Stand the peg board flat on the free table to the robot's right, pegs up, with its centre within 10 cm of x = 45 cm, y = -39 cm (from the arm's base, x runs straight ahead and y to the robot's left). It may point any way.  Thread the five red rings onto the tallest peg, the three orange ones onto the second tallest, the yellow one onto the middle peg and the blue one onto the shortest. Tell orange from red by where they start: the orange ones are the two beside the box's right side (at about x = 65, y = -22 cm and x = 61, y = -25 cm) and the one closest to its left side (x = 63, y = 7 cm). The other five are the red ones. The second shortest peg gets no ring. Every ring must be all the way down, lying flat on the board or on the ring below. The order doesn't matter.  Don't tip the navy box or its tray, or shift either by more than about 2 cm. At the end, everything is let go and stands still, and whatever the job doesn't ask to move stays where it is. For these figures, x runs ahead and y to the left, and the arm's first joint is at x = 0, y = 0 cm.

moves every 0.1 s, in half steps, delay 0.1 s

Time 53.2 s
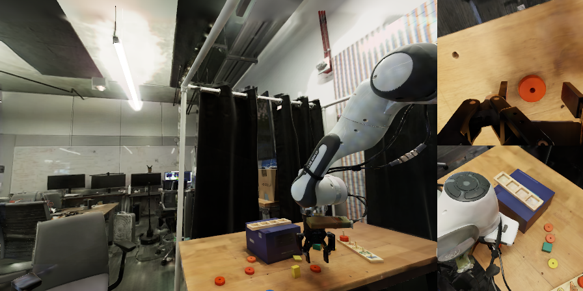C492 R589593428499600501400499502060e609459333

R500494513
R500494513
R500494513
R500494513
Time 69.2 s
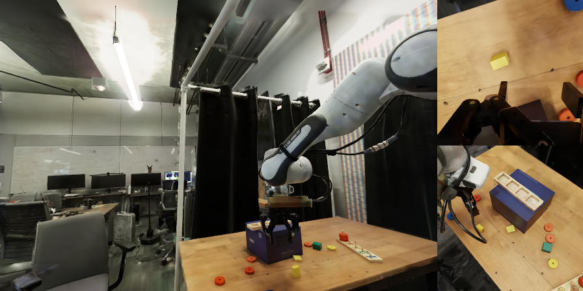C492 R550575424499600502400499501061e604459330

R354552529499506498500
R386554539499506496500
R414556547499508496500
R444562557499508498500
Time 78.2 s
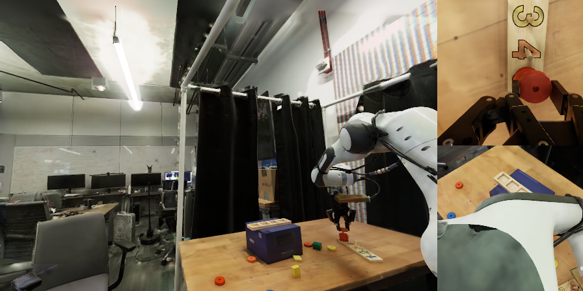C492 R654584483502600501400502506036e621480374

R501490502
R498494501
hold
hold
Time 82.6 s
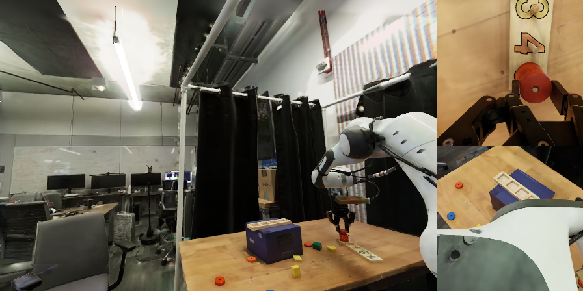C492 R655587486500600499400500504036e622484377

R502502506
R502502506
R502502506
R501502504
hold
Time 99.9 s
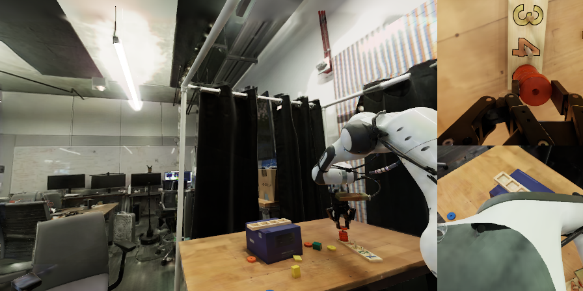C492 R655583484500600501400500505036e621480374

R503510511
R503506510
R503502510
R502500508
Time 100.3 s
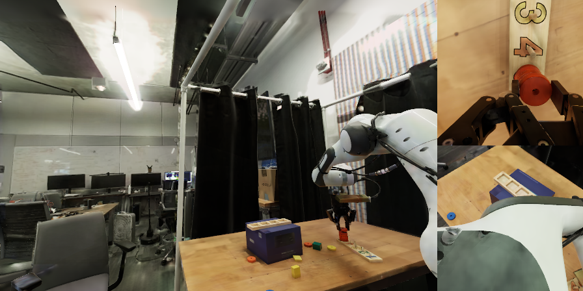C492 R655584485501600501400500505036e621481375

R502500506
hold
R499502502
hold
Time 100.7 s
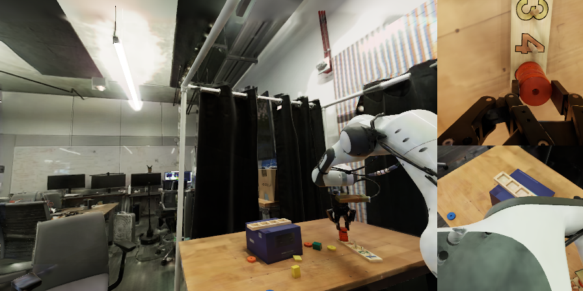C492 R655584486501600501400501505036e622482375

hold
R498502501
hold
R500502500
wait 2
R499506498
R499508498
R499510498
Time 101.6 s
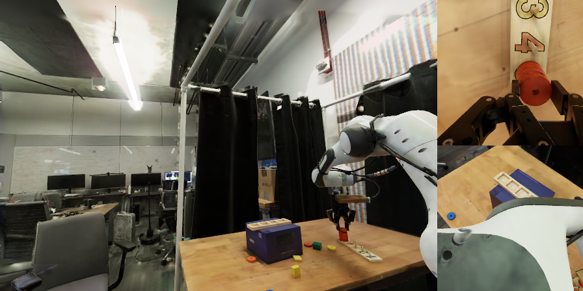C492 R655585486500600501400500505036e622482376

R500512500
R500508500
R501506502
R501504502
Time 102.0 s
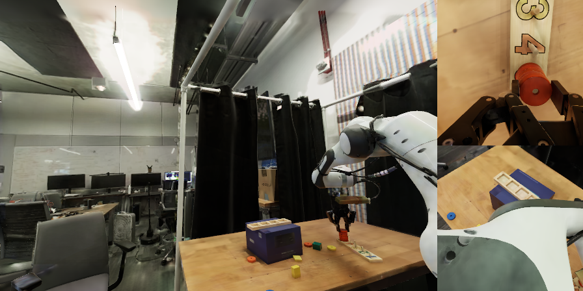C492 R655586486500600501400500505036e622483376

R501504502
R501504502
R501504502
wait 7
R499504498500500500517
R499504498500500500517
R499504498500500500517
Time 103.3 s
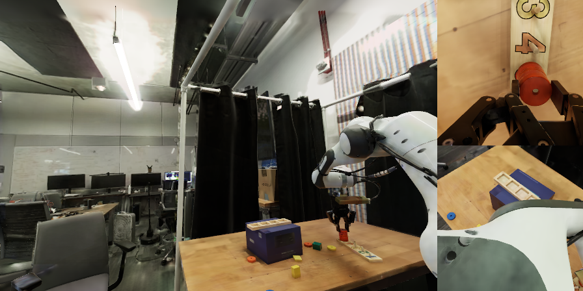C492 R655587486500600501400500505039e622483376

R499500498498500501511
R499494496
R499488498
R499486498
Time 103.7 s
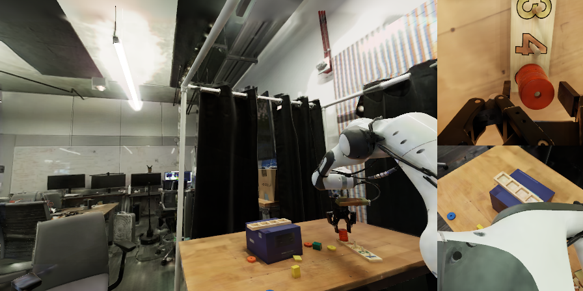C492 R655588486500600501400500505053e622484377

R499488498
R499490496
R498492492
R498494492
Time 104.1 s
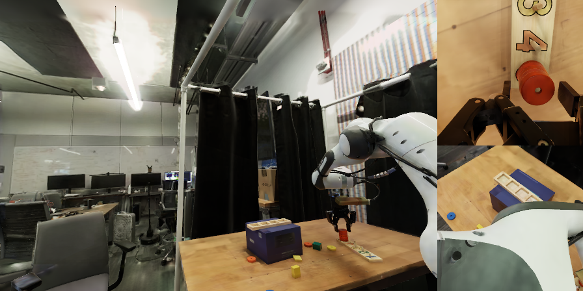C492 R656588487501600502400500505053e622484377

R498496492
R498486494
R499478496
R489460497500496500507
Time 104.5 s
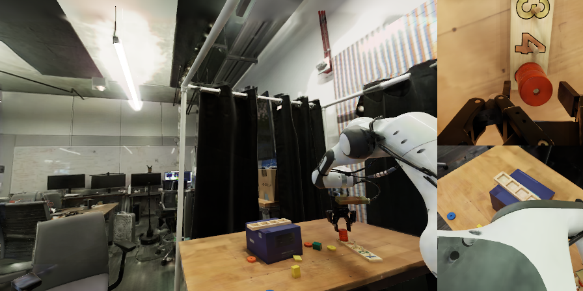C492 R655586486500600501400500505053e622483377

R480448498500494500507
R448454495501480498505
R420468491501466498500
R383490485499446496500
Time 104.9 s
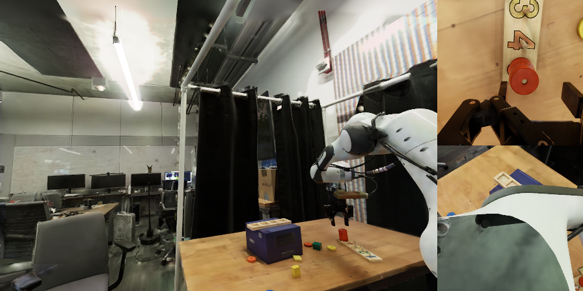C492 R651580487498600501400498500060e621481374

R361510477498432494500
R353526471498430494500
R357534470500434494500
R381548471502454493500
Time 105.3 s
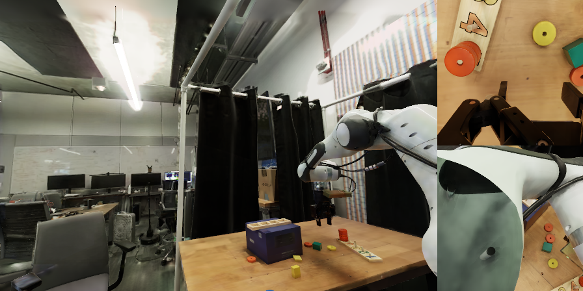C492 R629579486497600499405497469060e616478372

R401556471504474493500
R432560477505488494500
R454560485505494494500
R477548494506500494500
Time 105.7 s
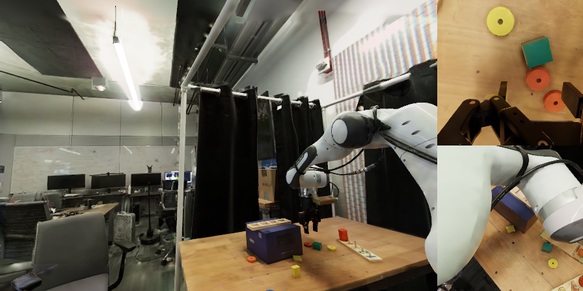C492 R612586482497600498411497454060e612478371

R490540503506502494500
R498530509506504494500
R503522510505504494500
R503518510504504493500
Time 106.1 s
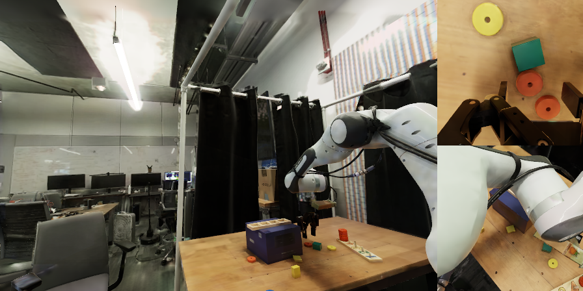C492 R610590481497600499412497453060e611478372

R503516510504504493500
R503516510504504493500
R505516509505504494500
R504516507505504494500
R504514505
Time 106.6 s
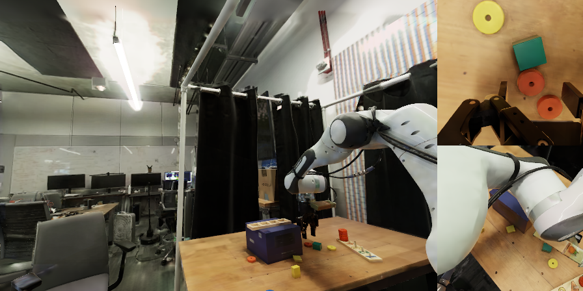C492 R609591482498600500412499453060e611478372

R502508501
hold
R504496499
R506496498
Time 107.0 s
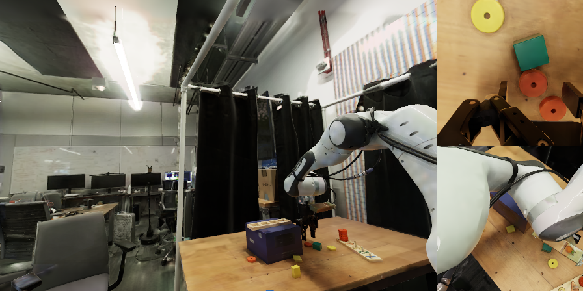C492 R609593483500600501411500454060e610479373

R504496499
R502496499
R499496498
R498496499
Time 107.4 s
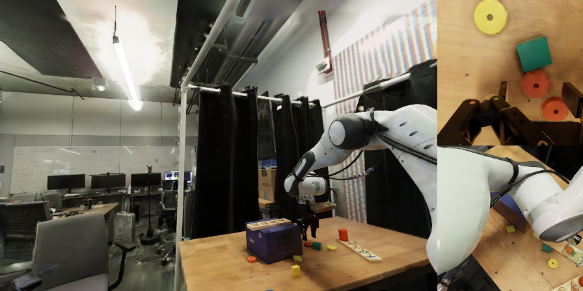C492 R610593483500600501411501454060e610479373

R498496499
R499496498
R499496498
R499496498
R498504501
R497514503
R494526506
R492536509
R491542511
R491546511
R491542513
R493538512
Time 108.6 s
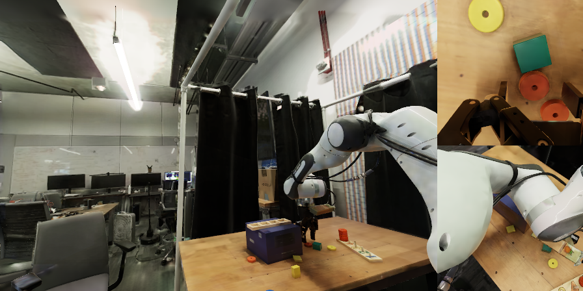C492 R609596483500600501411501454060e610480374

R493530512
R495524512
R495518510
R497516509
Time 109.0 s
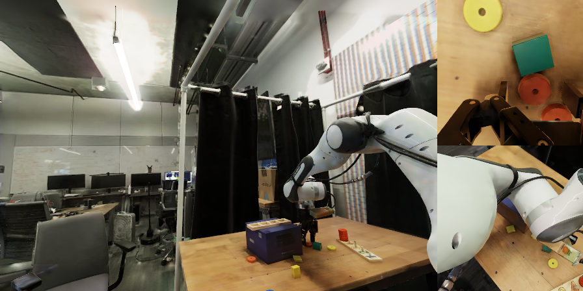C492 R609599483500600501411501454060e610481375

R497514509
R496512507
R496512507499502502460
R496512507499502502460
R496510507501502502460
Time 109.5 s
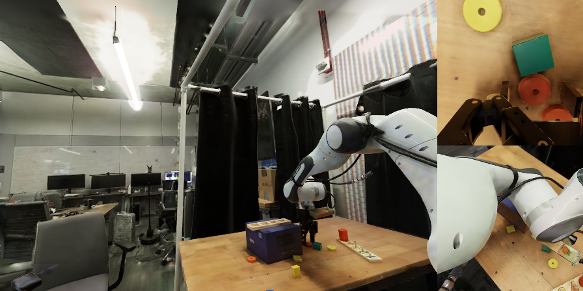C492 R609599483500600501411501454053e610481375

R496510507501502502460
R496510507501502502461
R496510507499502502464
R496510507499500502464
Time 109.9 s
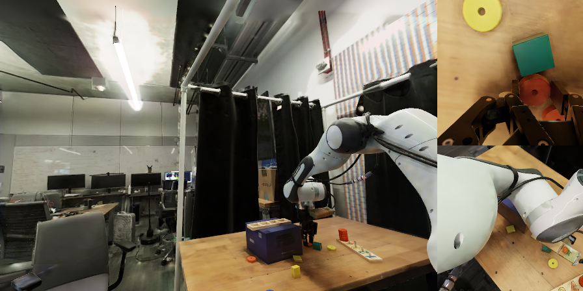C492 R609599483500600501411501454036e610481375

R496510507499500502464
R497510505
R497510503
R498510501
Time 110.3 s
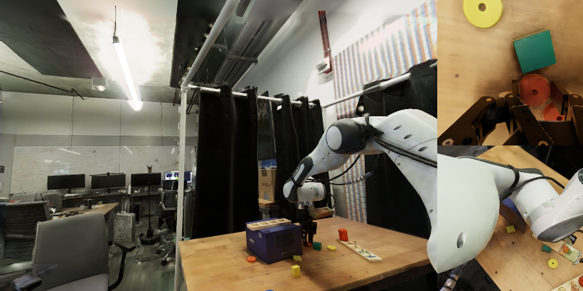C492 R608599484500600502411501454036e610481376

R498510499
R499500496
R501490496
R506462494
R510434491
R533394484
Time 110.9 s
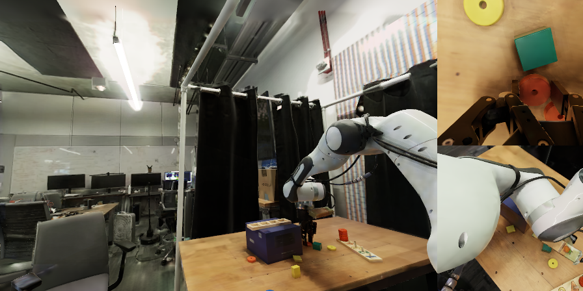C492 R608599485500600502411501454036e610481375

R553360474
R567340459
R572332447
R554350431498500499490
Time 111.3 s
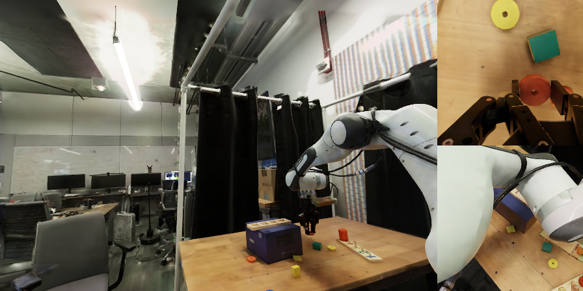C492 R615584485499600502410500456036e612477371

R534372421498504499490
R521408416498510499490
R520436413498518499490
R543470422498524499490
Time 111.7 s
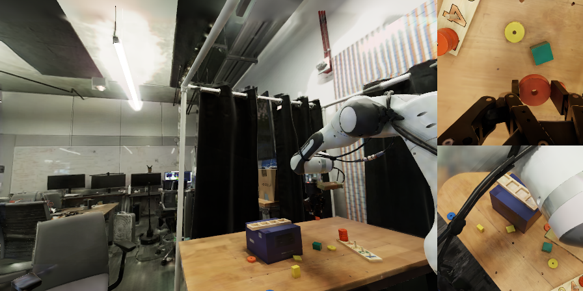C492 R620567480499600502409500460036e614471362

R569494431496530499490
R602522450498532499490
R624540467498534499490
R628550482500532500490
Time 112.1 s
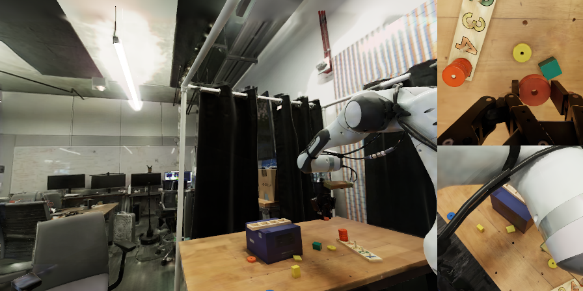C492 R631568474500600501404500473036e615469359

R622558495502528499490
R597558502502522499490
R577556506502518499490
R547546509500512500490
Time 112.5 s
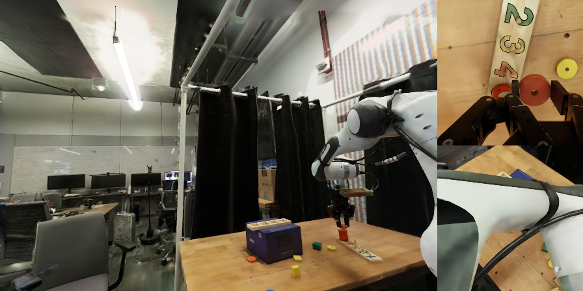C492 R649578472500600500401500487036e619471363

R527536513502506499490
R514522512
R508512512
R506498506
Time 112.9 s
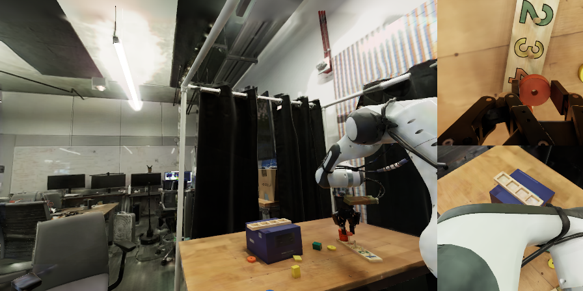C492 R653586474500600500400500490036e621475367

R506490505
R504488501
R504488501
R504488499
R504488499
R504488499
R503490497
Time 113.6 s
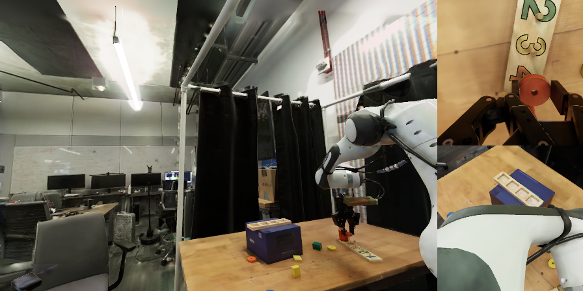C492 R654586475501600501400501491036e621475368

R501492496
R499494496
R498494494
R496494495
R496496495
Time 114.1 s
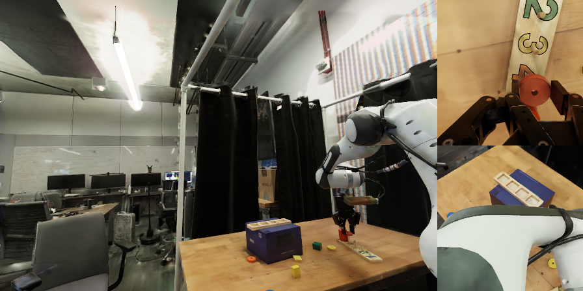C492 R654585475501600501400501491036e621475368

R496496495
R498500492
R498502492
R498502492
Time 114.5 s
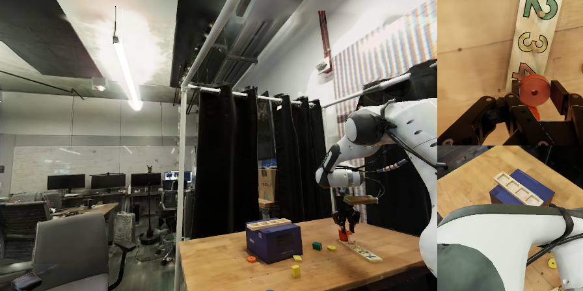C492 R654585475501600502400501491036e621475367

R498502492
R498500494
hold
hold
hold
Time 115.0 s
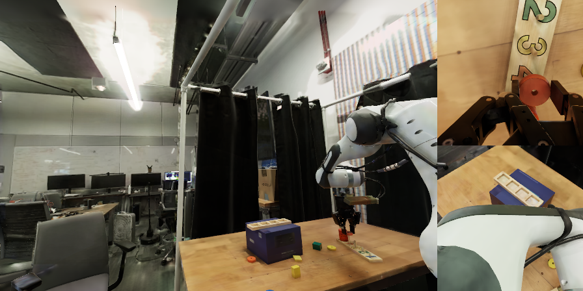C492 R654585474501600501400501491036e621475367

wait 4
R504502501
R504502501
R505502503
R505504503
R503504503
R503504503
R503504503
R503506503
R503506503
R503506503
R502508506
R502508506
R502508506
R502506508
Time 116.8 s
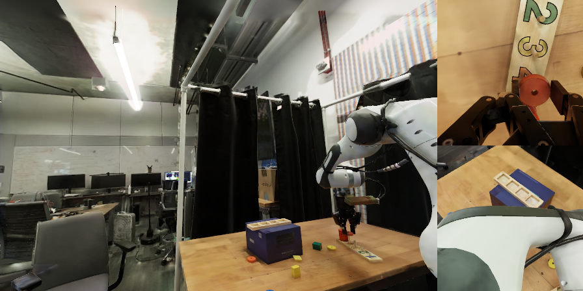C492 R654585474501600501400501491036e621475367

R502504508
R502504508
R503504510
R503504510
R503502510
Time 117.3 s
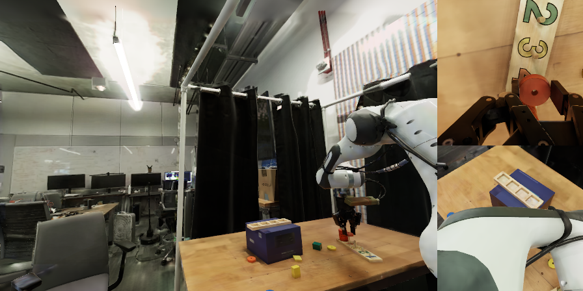C492 R654586474500600501400500491036e621475368

R505502509
R505502509
R504502507
R502502506
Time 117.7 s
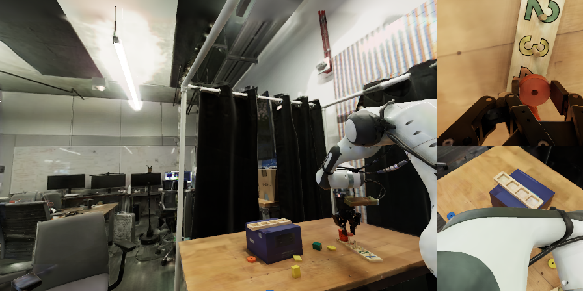C492 R655586475501600501400501491036e621475368

R501504504
R501504502
R501506502
R500508500
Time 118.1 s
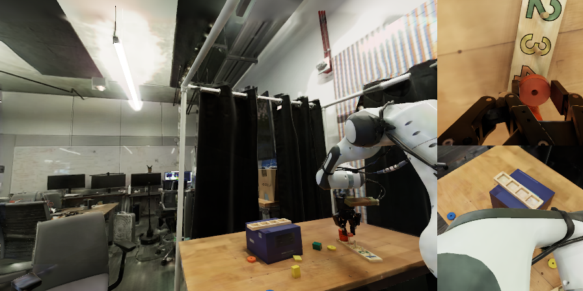C492 R655587475501600501400501491036e621476369

R500510500
R498514501
R498510499
R498508499
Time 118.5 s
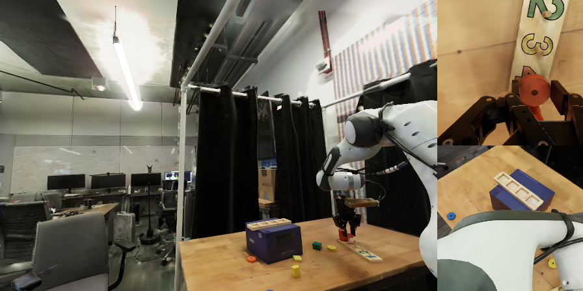C492 R655588475501600501400501491036e622476369

hold
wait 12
R499504496
R499508496
R499520498
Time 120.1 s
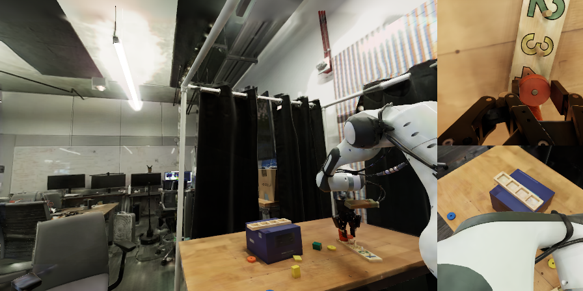C492 R655589476501600501400501490036e622477370

R499530498
R502534499
R502534501
R503530503
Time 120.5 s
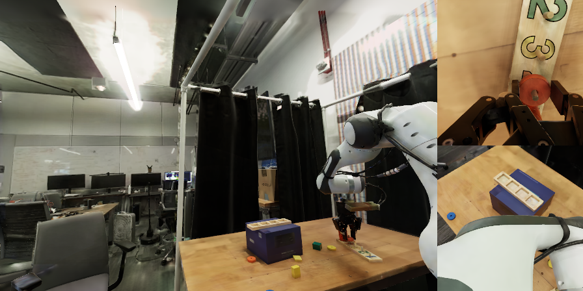C492 R655592475501600501400501491036e622477370

R501524504
R501514504498500501517
R501508504498500501517
R501504504500500500517
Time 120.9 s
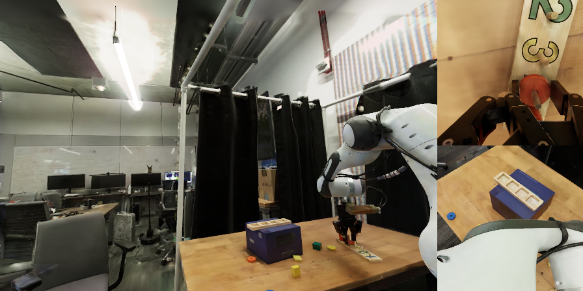C492 R655595475501600501400501491039e622478371

R501504504500500500511
R501504504
R501504504
R501504504
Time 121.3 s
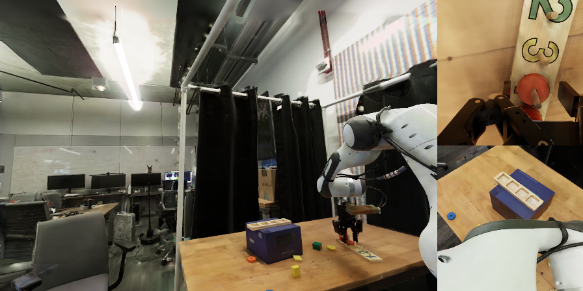C492 R655595475500600501400500491053e622478371

R501502504
R501502504
R501500504
R501498504
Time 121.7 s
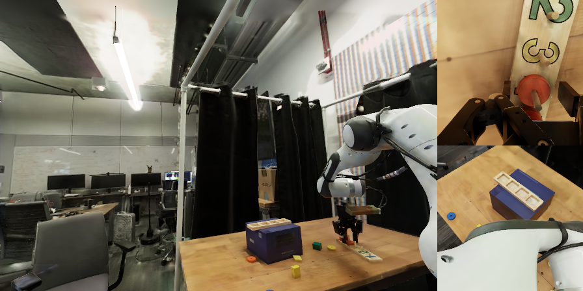C492 R655596475500600501400501491053e622479372

R501498504
R501488504
R501480502
R500452500
R501428496
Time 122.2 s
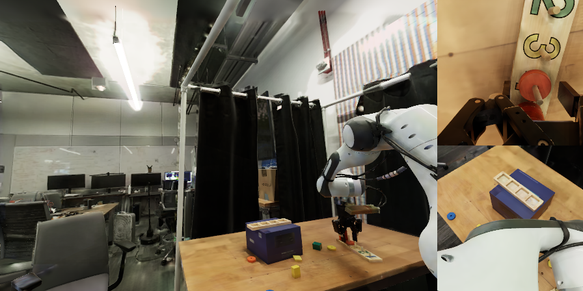C492 R655595476501600502400501491053e622478372

R493410490496500501507
R485400484496502501507
R456416484496512501505
R427438487496522499500
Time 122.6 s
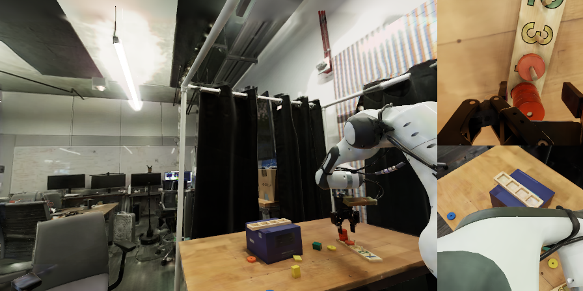C492 R654583479500600503400500491061e621476369

R384470491494540500500
R353494496494552500500
R332508498493566498500
R326514498493574498500
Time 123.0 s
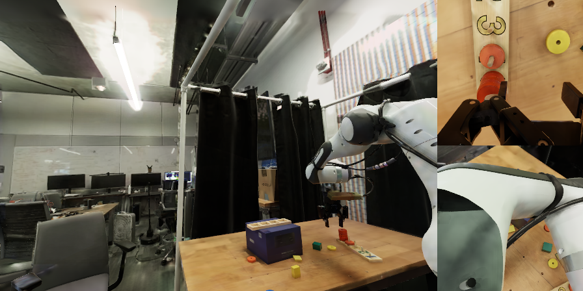C492 R635580482499600503401498511061e616475368

R337520499495574497500
R352522501494572495500
R383534506496566495500
R407542518496558495500
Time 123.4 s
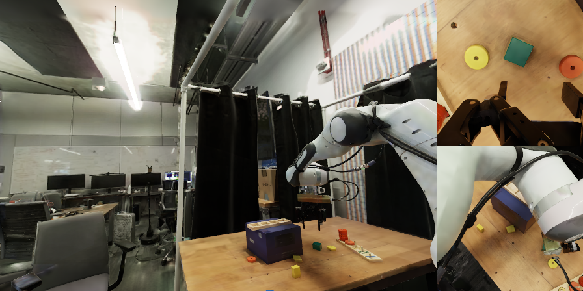C492 R611582482498600502409498540061e609476369

R440548524498548494500
R463552528498538494500
R483544526498528494500
R492534521499522496500
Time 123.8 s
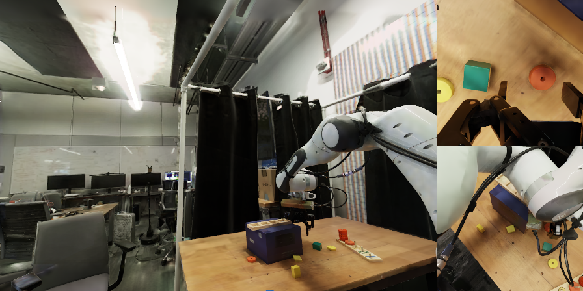C492 R600589485499600501419499558061e604479373

R498518513499516496500
R500506508501512496500
R501498504501508496500
R502496499501506496500
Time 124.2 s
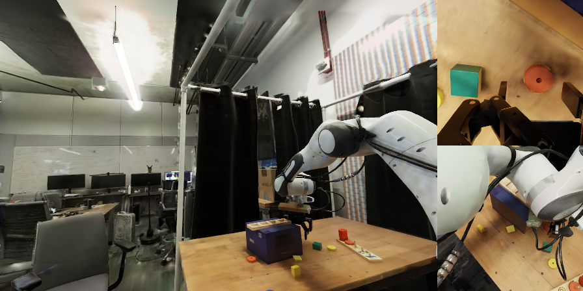C492 R599593487499600500422499562061e603482376

R501496498499506496500
R503498497499506496500
R503498497499506496500
R503498495
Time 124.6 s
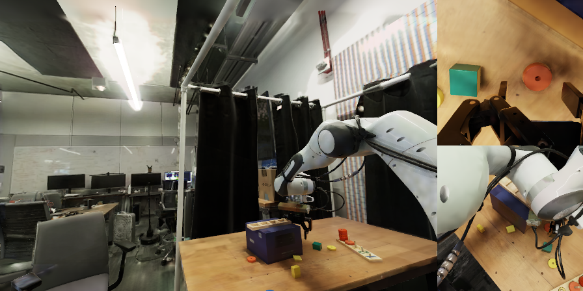C492 R599592487500600501423499564061e603482376

R503500495
R503500495
R503500495
R503502495
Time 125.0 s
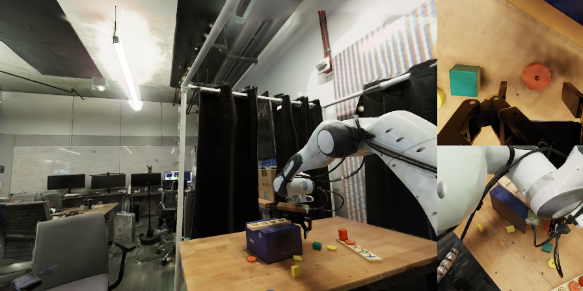C492 R599592487501600501424500565061e602482376

R503502495
hold
hold
hold
hold
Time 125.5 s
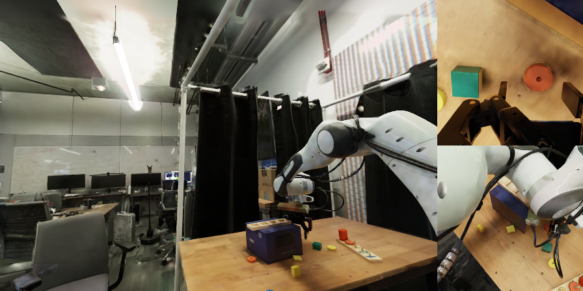C492 R599593487501600500424501565061e602483376

hold
R497508503500506500500
R495516506500514500500
R492526509500520500500
R487532512501520502500
R486532517502516501500
